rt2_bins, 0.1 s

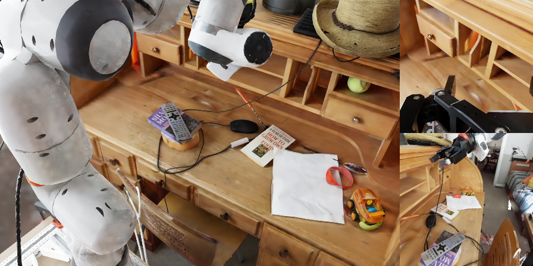R 611 128 372, 55 68 -48, 78 -62 2, 84. Camera -191 -427 935, 57 44 -69, 62 -79 1

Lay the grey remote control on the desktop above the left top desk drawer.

0 122 130 118 127 129 130 0
